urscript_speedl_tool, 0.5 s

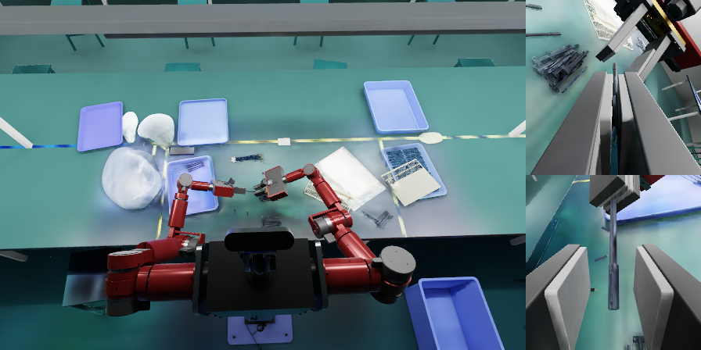R -13 1242 593, -86 49 -15, -10 13 99, 25. L -83 1231 589, 94 34 5, 30 -74 -60, 3. Camera 1376, 1 88 48, 100 -1 0

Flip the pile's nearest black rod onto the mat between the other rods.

speedl(in_tool([0.000, 0.000, 0.000, 0.00, 0.00, 0.00]), a=5) # right
rq_move(175) # right
speedl(in_tool([0.000, 0.000, -0.001, 0.00, 0.01, 2.02]), a=5) # left
rq_move(255) # left
